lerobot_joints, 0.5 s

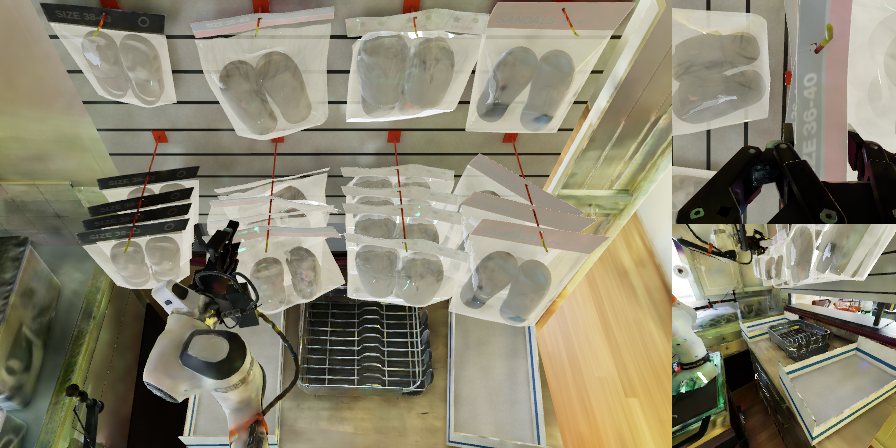R joints -10 -26 32 -116 -83 148 5, 579 225 659, 97 -23 0, 0 -2 -100, 40. Camera -16 2 1504, 59 2 -80, 3 -100 0
{"j1.pos": -9.7, "j2.pos": -25.7, "j3.pos": 32.2, "j4.pos": -115.5, "j5.pos": -82.9, "j6.pos": 148.1, "j7.pos": 5.5, "grip.pos": 48}

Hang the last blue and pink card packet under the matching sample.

{"j1.pos": -9.6, "j2.pos": -25.4, "j3.pos": 32.3, "j4.pos": -115.2, "j5.pos": -83.0, "j6.pos": 148.0, "j7.pos": 5.5, "grip.pos": 76}
